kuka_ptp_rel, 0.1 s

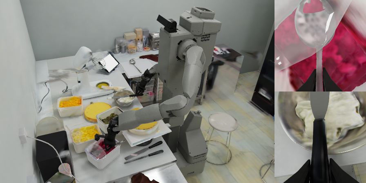R joints 39 -20 13 135 -59 -40 -48, 289 -162 82, 54 11 -83, -22 -94 -26, 28. L joints 63 51 -89 -74 96 47 -23, 697 357 72, 32 4 -95, -18 -98 -10, 9. Camera 900 1491 1321, -29 -77 -56, -94 35 0

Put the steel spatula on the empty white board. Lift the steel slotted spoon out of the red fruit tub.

R: PTP_REL {A1 0.22, A2 -0.09, A3 -0.02, A4 0.48, A5 0.16, A6 0.14, A7 0.00}
R: GRIP(0.0)
L: PTP_REL {A1 0.19, A2 0.06, A3 0.23, A4 -0.09, A5 0.36, A6 0.60, A7 -0.46}
L: GRIP(0.0)
